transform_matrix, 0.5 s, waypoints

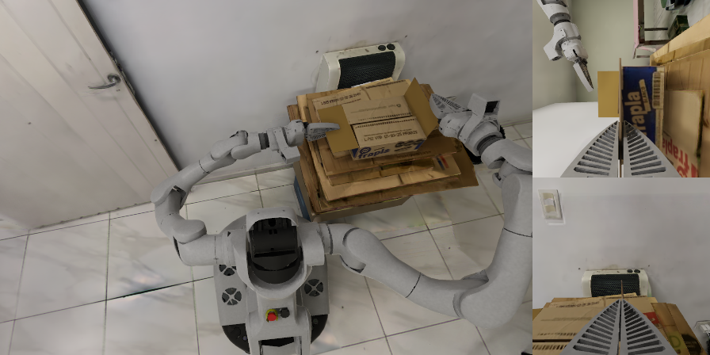R 372 -528 1071, 94 5 -35, 5 -100 1, 0. L 383 -252 941, 11 -99 3, 2 -3 -100, 3. Camera -195 30 1735, 46 -3 -89, -8 -100 -1
right matrix: 0.345 0.055 0.937 0.372 0.025 -0.998 0.049 -0.528 0.938 0.007 -0.346 1.071; gripper: 0.000
left matrix: -0.994 0.020 0.107 0.383 -0.108 -0.029 -0.994 -0.252 -0.017 -0.999 0.031 0.941; gripper: 0.003

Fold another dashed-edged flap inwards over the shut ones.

right matrix: 0.345 0.059 0.937 0.375 0.024 -0.998 0.054 -0.554 0.938 0.004 -0.345 1.065
left matrix: -0.994 0.019 0.107 0.383 -0.108 -0.029 -0.994 -0.252 -0.016 -0.999 0.031 0.941; gripper: 0.000
